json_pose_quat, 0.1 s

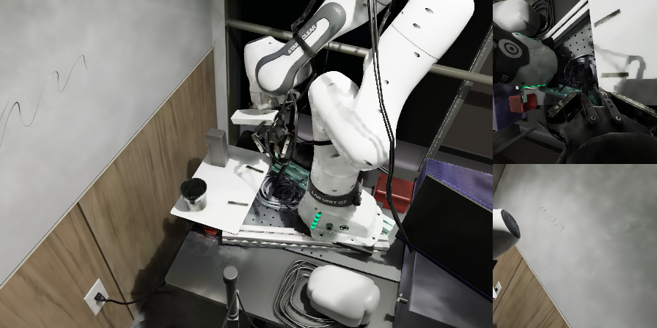R 172 -101 89, -32 33 -89, 92 -13 -38, 25. Camera -34 672 947, 25 -63 -74, -93 -37 0
{"arm": {"position": [0.172, -0.101, 0.089], "rotation": [0.234, -0.751, -0.617, 0.021], "gripper": 0.025}}

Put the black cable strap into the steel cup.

{"arm": {"position": [0.160, -0.090, 0.063], "rotation": [0.227, -0.753, -0.618, 0.012], "gripper": 0.026}}
